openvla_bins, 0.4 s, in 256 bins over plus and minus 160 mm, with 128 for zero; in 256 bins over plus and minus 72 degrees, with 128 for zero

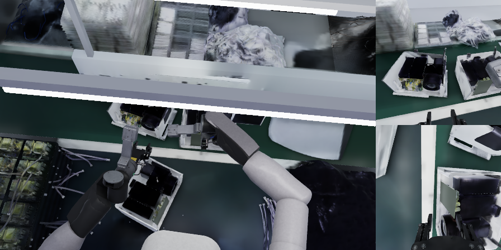R 61 56 1250, -5 23 97, 6 -97 24, 47. L -170 76 1168, 18 -41 89, 97 22 -10, 40. Camera 1291, 2 -44 -90

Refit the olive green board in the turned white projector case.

128 125 133 128 128 129 169 128 128 128 128 128 128 147
